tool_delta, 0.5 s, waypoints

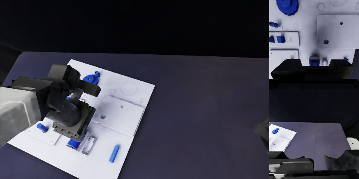R 259 305 94, 2 68 74, 100 0 -3, 73. L -195 502 142, 5 99 13, 93 0 -38, 29. Camera 538, -2 85 53, 100 3 0

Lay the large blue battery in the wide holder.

R500500500500500500500 L500500500500500500511
